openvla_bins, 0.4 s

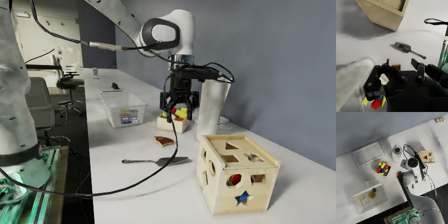R 41 30 594, -2 98 20, -89 7 -45, 79. Camera 350, 5 -95 -31

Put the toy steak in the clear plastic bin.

113 140 161 135 118 128 229
